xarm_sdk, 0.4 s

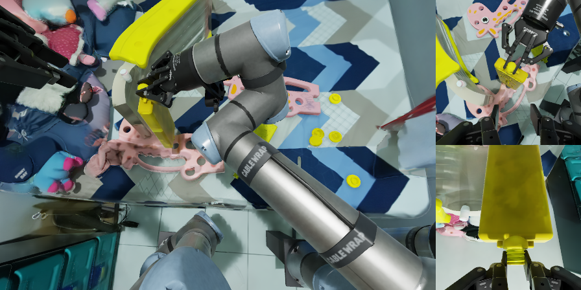R 457 276 444, -3 90 -44, -100 -3 2, 25. L 406 352 564, 16 -26 -95, -83 -55 1, 48. Camera 208 76 810, 30 4 -95, 5 -100 -3
right.set_servo_cartesian([456.5, 275.6, 444.2, 176.9, 63.7, -91.3])
right.set_gripper_position(242)
left.set_servo_cartesian([406.2, 352.3, 563.9, 179.3, -17.5, -56.2])
left.set_gripper_position(462)

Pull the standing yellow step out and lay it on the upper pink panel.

right.set_servo_cartesian([455.9, 275.0, 447.0, 177.5, 63.8, -90.7])
right.set_gripper_position(0)
left.set_servo_cartesian([406.3, 352.4, 563.8, 179.3, -17.5, -56.2])
left.set_gripper_position(466)
